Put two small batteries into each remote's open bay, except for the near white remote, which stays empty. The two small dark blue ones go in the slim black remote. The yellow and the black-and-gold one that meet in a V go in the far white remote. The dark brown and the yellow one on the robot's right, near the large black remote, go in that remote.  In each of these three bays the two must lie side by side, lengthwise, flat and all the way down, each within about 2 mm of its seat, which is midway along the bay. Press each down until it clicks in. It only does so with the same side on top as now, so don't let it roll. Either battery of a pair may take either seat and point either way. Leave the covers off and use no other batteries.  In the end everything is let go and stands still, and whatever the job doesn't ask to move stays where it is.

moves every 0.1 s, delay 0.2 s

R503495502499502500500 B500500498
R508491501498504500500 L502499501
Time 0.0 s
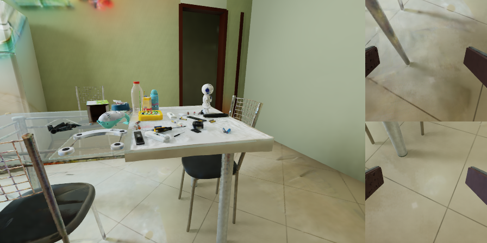C515 R600681378499566575600503498094e605642254 L402697368500568574600500500094e397644243 E500515

R508489502498505500500 L503499501
R508490502498505500500 L502500501
R508490502499504500500
R509490502499504500500
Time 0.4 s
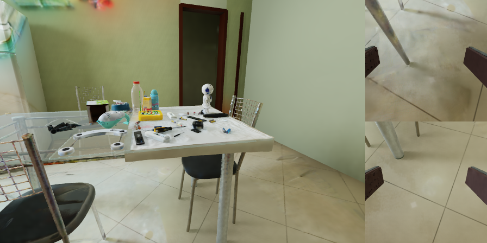C515 R602677380504568573600503492094e603641258 L402697368500568574600500500094e397644243 E500515

R509490502498505500500
R506494500498503500500
R505494500499503501500 L500499498
R507491501499504501500 L500499496
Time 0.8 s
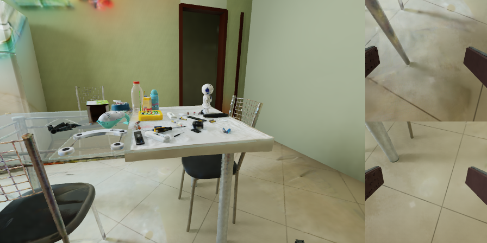C515 R605672381508569572599503486094e601640262 L402697367500568574600500500094e397644243 E500515

R507489501498505500500 L500500496
R507489501498505500500 L500500496499500500500
R507489501498505500500 L500499496
R508489500498505500500 L500499496499500500500
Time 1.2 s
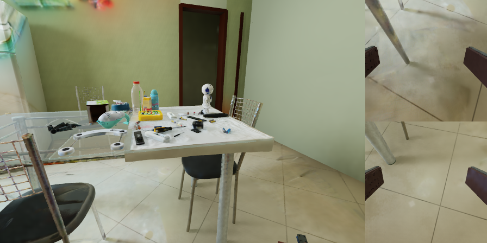C515 R607668382512571570598503480094e599639266 L402696366500568573600500500094e397644242 E500515

R507490501498504501500 L500500496
R506491501498504501500 L499499494498500500500
R506489500499505500500 L499498490
R506489499498505500500 L499498489498500500500
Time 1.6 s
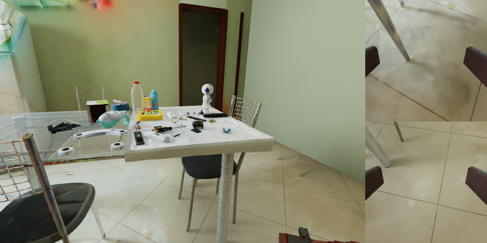C515 R609662383516572567596503473094e598637271 L402696364500569572600500500094e397644241 E500515

R506488500498505501500 L499499489
R506488500498505501500 L499498490498501500500
R506489500498505501500 L499499489
R505492500499504501500 L500499492499500500500
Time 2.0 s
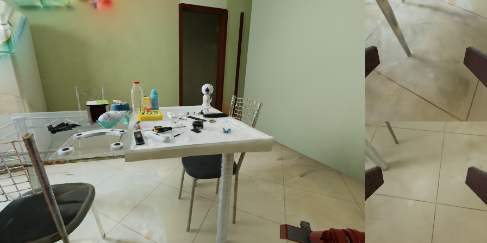C515 R611657384521574564594503466094e596634277 L401695360500571570600500500094e396644239 E500515

R504492499499504500500 L500499492498500500500
R504490499498505500500 L499498490
R504488500498505501500 L499498489498500500500
R505488499498505501500 L499498489497500500500
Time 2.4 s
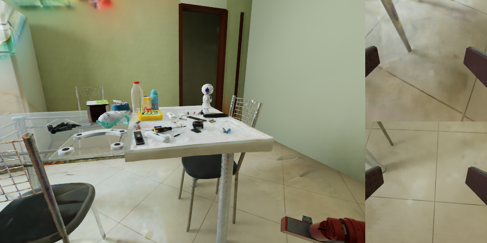C515 R613652384525576561591503459094e595631281 L401694356501573569600499500094e394644236 E500515

R505488499498505501500 L499498489
R504488499498505501500 L499498489498500500500
R503493499499504501500 L500499493
R502494499499504501500 L500499493499500500500
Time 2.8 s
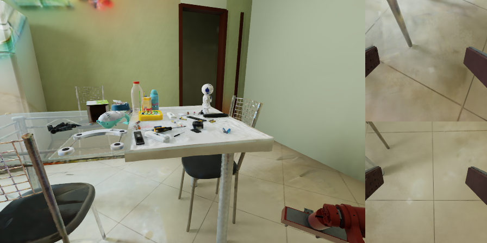C515 R614646384528577557588503452094e593627287 L400693351500575566600499500094e393644234 E500515

R503491498498505501500 L499498490498501500500
R503488498498505501500 L499498489497501500500e493498495
R502488498498505501500 L499498489
R502488499498505501500 L499498488498500500500
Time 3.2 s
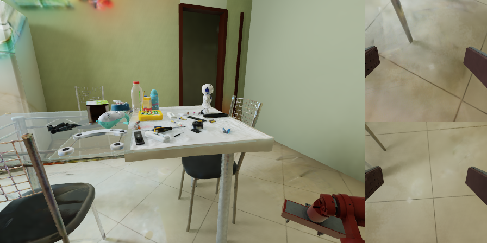C515 R615642384531579553584503446094e592624292 L400692347501577564600500499094e392643232 E500515

R503488499498505501500 L499499488
R502494499499503501500 L500499494
R501494498499503501500 L500499493498500500500
R501491497498505501500 L499498490
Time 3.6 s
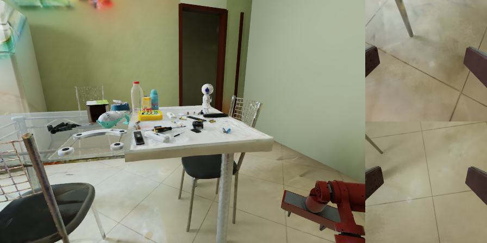C515 R615636384534580549580503441094e591618297 L400692343501578562600500499094e391642229 E500515

R501487498498505502500 L499496489498500500500
R501487498498505502500 L499497489497500500500
R501486498498506501500 L499496489
R500487498498506501500 L499496489498500500500
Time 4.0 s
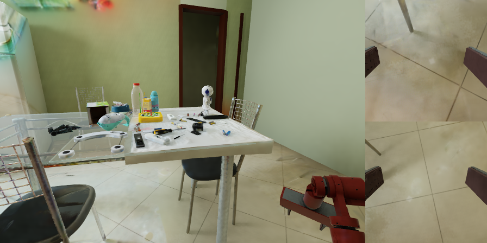C516 R615634385535582546577503436094e590615300 L400693337500580560600500500094e392641225 E500515

R500493499499503501500 L499498493
R500493498499503501500 L499497494
R499490497499504501500 L499498490498500500500
R498488498498505502500 L499497489e493487495
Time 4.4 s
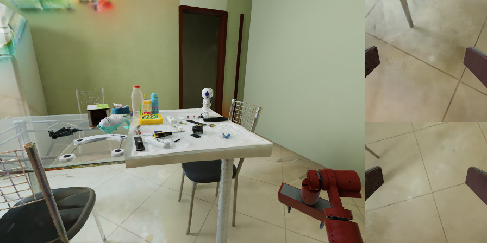C516 R616633385537583542572503431094e590613303 L401697334500582558600500500094e393641223 E500515

R499488498498505502500 L499496490498500500500e493487494
R499487498499505501500 L499497489
R498487497498505502500 L499497489498500500500
R499492498499503501500 L500498492
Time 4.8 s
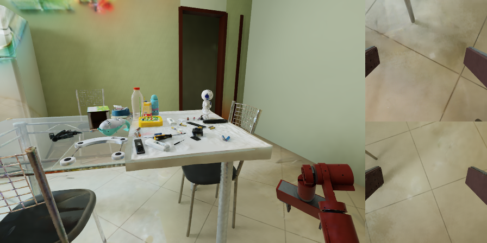C515 R613633384538584538567503426094e586611304 L397701331500583556600500500094e387642222 E500515

R499493499499503501500 L500497493498500500500
R498491498498505502500 L499497490e491489496
R497488498499505502500 L499496489498501500500e491487494
R497488497499505502500 L499497489
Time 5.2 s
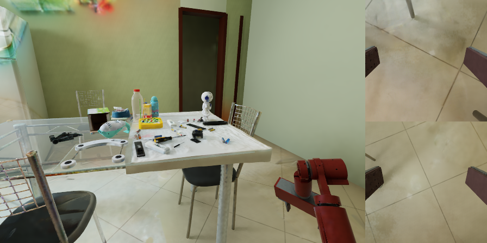C515 R612630384539586534562502422094e586607307 L398702325500585553600500501094e390640218 E500515

R497488497498505502500 L499497490498500500500
R497488498498505502500 L499497489
R498492498499504501500 L499497492499500500500
R497492498499504501500 L499498492498500500500
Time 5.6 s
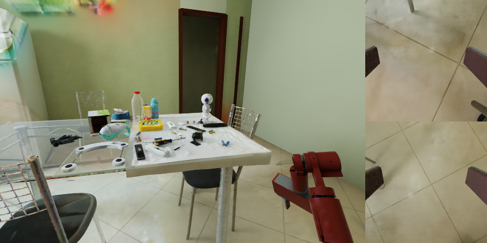C515 R611626383540587529555502417094e585601308 L399703321501586551600500499094e387637216 E500515

R496490498499504502500 L499497491
R495488498499504502500 L499497490498500500500
R495489498499505502500 L499497490
R495489498498505502500 L499496490498500500500
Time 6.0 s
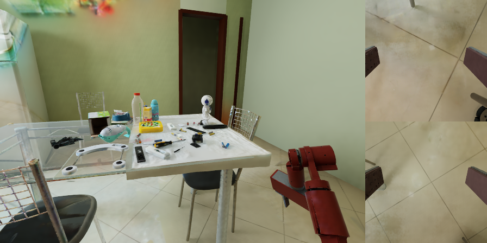C515 R610623385540588527552503414094e585596312 L399703318500587549600500500094e389634214 E500515

R496489498498505502500 L499497489e494489497
R496490499499504502500 L499496492498500500500
R495491497499504502500 L499498492
R495490496499504502500 L500496491499500500500
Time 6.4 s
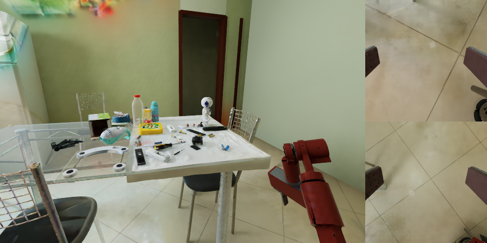C516 R607628381540589521543502410094e581598310 L396713313501589546600500498094e384640212 E500515

R495489496499504502500 L500496490498500500500
R495489495499505502500 L499496491
R494489495499505502500 L499495491498500500500
R494489496499504502500 L499496490
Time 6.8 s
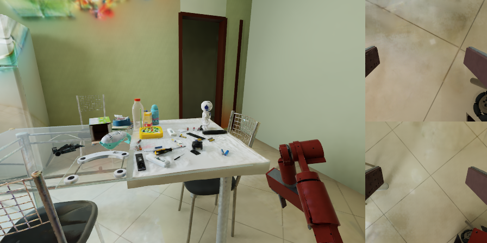C516 R605625380539590518537503407094e580592310 L397714309501590544600500498094e385634210 E500515

R494489496499504502500 L499496491498500500500
R497494497499503501500 L500497494
R498495496499503501500 L500497495
R496493494499504502500e505488500 L499498493499500500500
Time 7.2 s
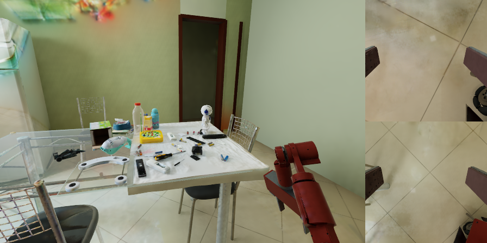C516 R600628378538591515531503405094e577593309 L395722304500591541600500498094e384634208 E500515

R495490493499504502500e505487500 L499496491
R495490492498504502500 L499495491498500500500
R495491493498504502500 L499498491e496484500
R494490493499504502500 L499496492499500500500
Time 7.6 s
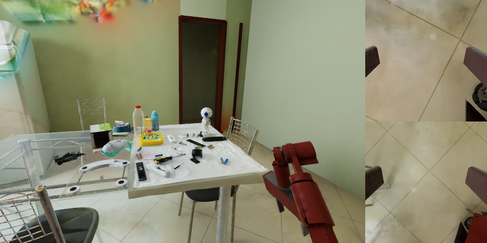C516 R597630376537592513526503403094e575593309 L394727300500592539600500498094e383634207 E500515

R494491493499504502500 L499496492498500500500
R495493494499504502500e501492500 L500498492
R496491494499504502500e503490500 L500496493499500500500
R495492493499504502500 L499498491498500500500
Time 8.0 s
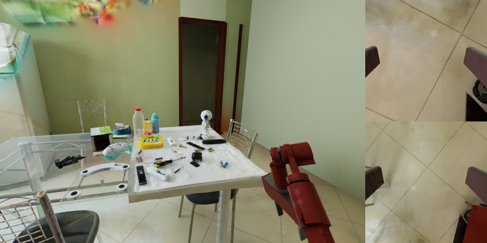C515 R596629375536593509520502402094e575592310 L395730298500593537600501499094e385633208 E500515

R494489493499504502500 L499496491
R493491494499504502500 L500497492499500500500
R494490494499504502500 L500495491498500500500
R494491493499505502500e504490500 L499497492
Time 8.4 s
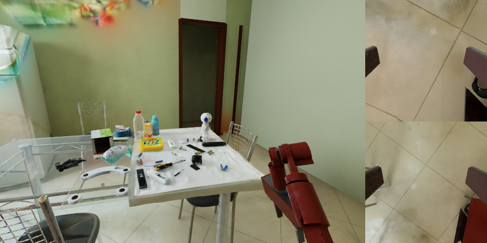C516 R594631374534594507515502401094e575593311 L395735294500594535600500499094e386634207 E500515

R494490493499504502500e505490501 L499497492499500500500
R495492494499503502500 L500496493498500500500
R495492495500504502500 L499497493
R493492495499504502500 L499498491498500500500
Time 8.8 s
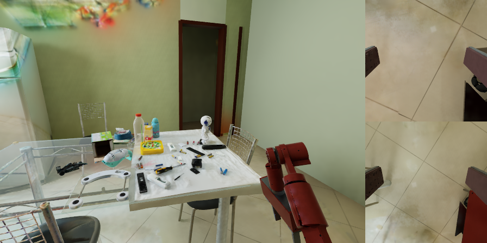C515 R590630370533594504508502400094e573591309 L394738291500594533600500498094e385632207 E500515

R493490494499504502500 L499496490
R493490494499504502500 L499496492499500499500
R493491494499504502500 L500497492498500499500
R493490494500504502500e504490500 L500496492
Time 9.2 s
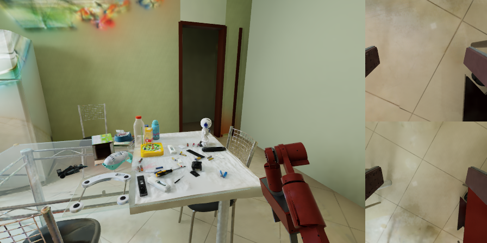C515 R588633368531595502502502400094e572594308 L394745287501595530600500498094e385635207 E500515

R493490494500504502500e505491501 L499497492499500500500
R494491495499504502500 L499496493
R494493495499504502500 L499498494499500500500
R494490495499504502500 L500497495
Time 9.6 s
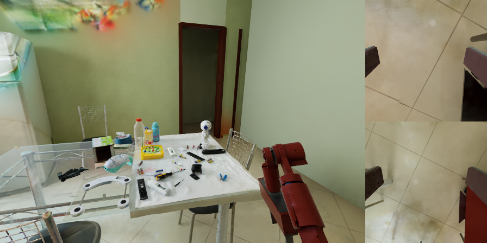C515 R587634365529596501495502400094e574595308 L396749283501596528600500497094e387636207 E500515

R493491495499504502500 L500498495499501500500
R493489495500504502500 L500496494
R493491495499505502500e505490501 L499498495499500500500
R493490494499504502500e507490501 L499497495
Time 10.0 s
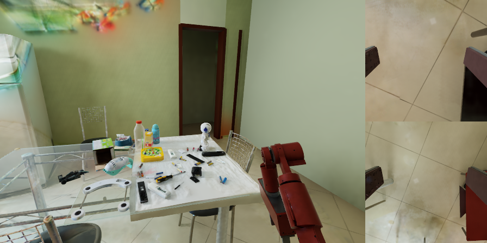C515 R579631365527596499489502401094e567591309 L390750282501596526600500497094e383633209 E500515

R494490494500504502500 L500497496499500500500
R493493495499504502500 L500499495
R492494494499504502500 L500498498
R491494493500505503500 L500498501
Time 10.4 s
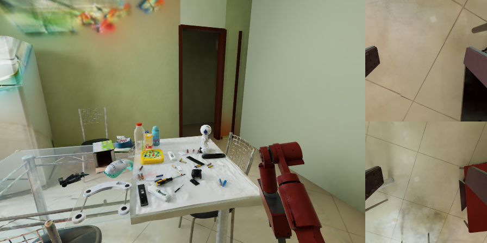C516 R579631361524597498483502401094e570591307 L394754276501597525600500497094e387634207 E500515

R491496493500505503500
R492497494500505502500
R493497495499505502500
R494498495499504502500e503498500
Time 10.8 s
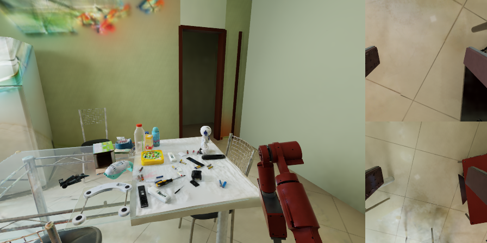C515 R574630361521598497477502403094e568591308 L394756276501597525600500499094e389634207 E500515

R494497495500503502500e502502500 L501498501
R496500497 L500500499
R497501497499502501500
R496501496499503501500
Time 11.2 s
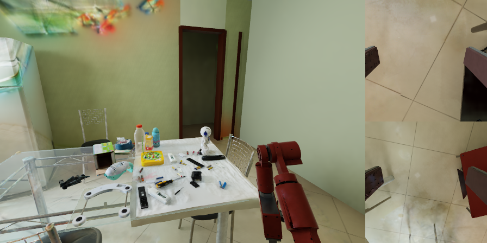C515 R571630360519598496472502404094e567591308 L394757276501597525600500499094e389635208 E500515

R495502496500503502500
R496502497500503502500
R496501497500503501500
R497502497
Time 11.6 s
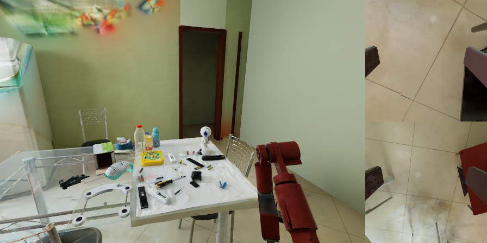C515 R569629359518598496468502405094e566591307 L394757276501597525600500499094e389635208 E500515

R497502497499502501500e508504503
R497502498499503502500e509504504
R498502498
R497501497500502501500
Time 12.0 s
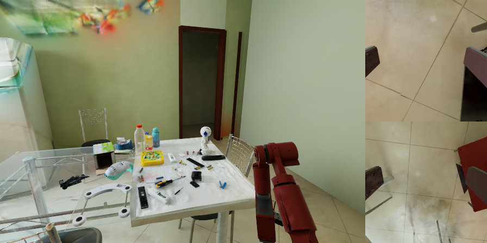C515 R567630357516599495465501406094e566592307 L394757276501597525600500499094e389635208 E500515

R497501497
R497502497500502501500
R497502497500503502500e506504502
R497502497e507504503
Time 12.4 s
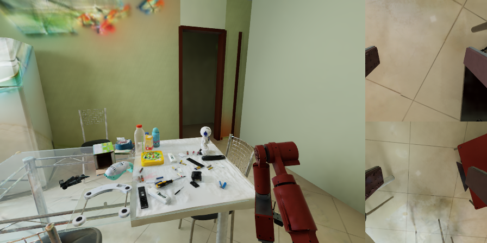C515 R566629357516599495463502407094e567592307 L394757276501597525600500499094e389635208 E500515

R499502498
R499502499
hold
hold
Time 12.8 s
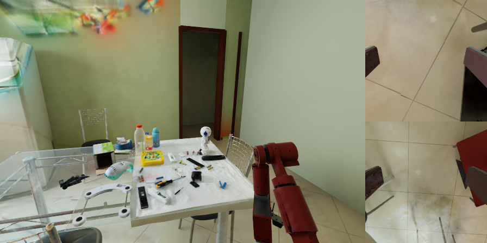C515 R564630356514599496461502408094e568593307 L394757276501597525600500499094e389635208 E500515

hold
R501501499
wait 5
B504498505
B509495510
B513493514
B516491515
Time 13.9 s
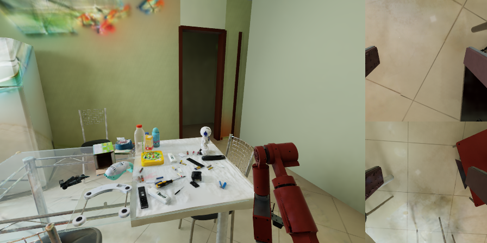C515 R564630356514599495461501408094e568593308 L394757276501597525600500499094e390635208 E500515

B516491516
B516491516
B516491517
B517491517
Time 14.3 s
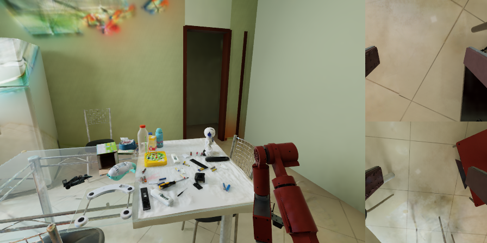C515 R564630357514599495460501408094e568593308 L393757278501597525600500498094e388635211 E500515

B517491517
B517491517
B517491517
B516491517
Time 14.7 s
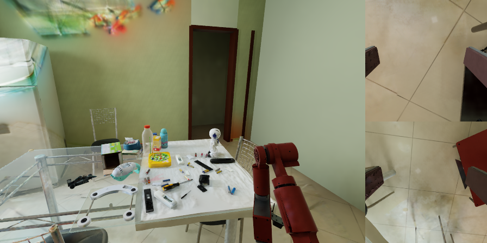C515 R563632358514599495460501408094e566595309 L392759278501597525600500498094e388637210 E500515

B516491517
B516491516
B516491516
B516491517
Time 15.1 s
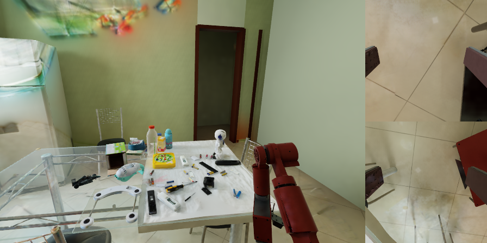C515 R569626357514599495460501408094e572589308 L398753277501597525600500498094e393631209 E500515

B516491517
B516491517
B517491517
B517491517
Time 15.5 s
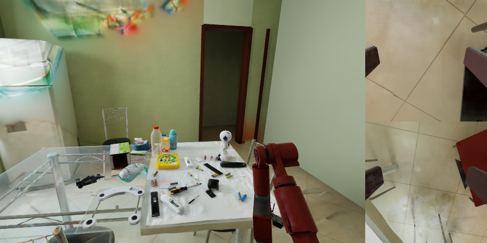C516 R564631358514599495460501408094e567594309 L393758278501597525600500498094e388636211 E500515

B517491516
B516491516
B516491516
B516491517
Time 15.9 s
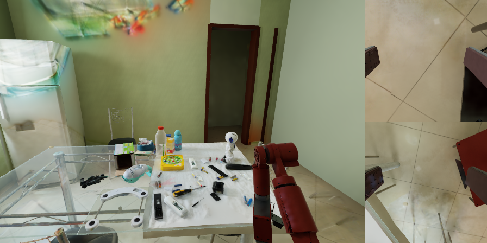C515 R566631358514599495459501409094e569594309 L394758279501597525600500497094e389636212 E500515

B516491517
B516491517
B516491517
B516491517
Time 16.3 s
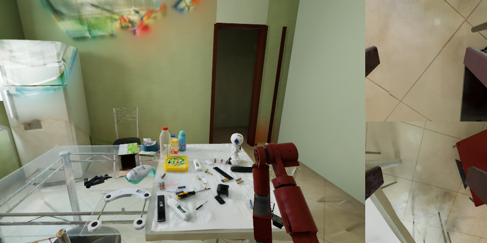C515 R565630358514599495460501408094e569593309 L395757278501597525600500499094e391635210 E500515

B517491517
B517491517
B517491517
B516491517
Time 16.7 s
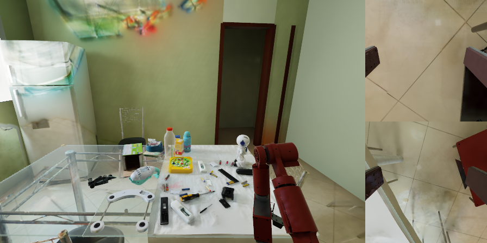C516 R561627357514599495460501408094e565590308 L391754277501597525600500498094e386632210 E500515

B516491517
B516491516
B516491516
B516491517
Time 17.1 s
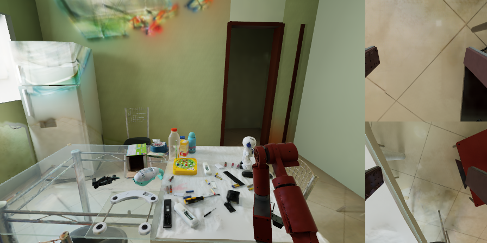C516 R561635356514599495460501409094e564598307 L390762277501597525600500498094e385640210 E500515

B516491517
B516491517
B516491517
B516490517
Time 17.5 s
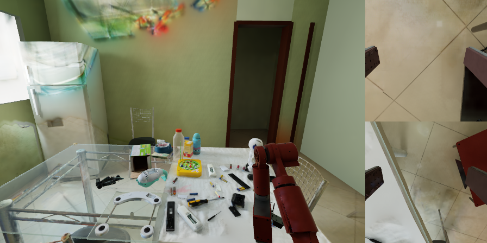C516 R565628355514599495459501409094e568591306 L394755277501597525600500497094e388633209 E500515

B516490517
B516490517
B516491516
B516491516
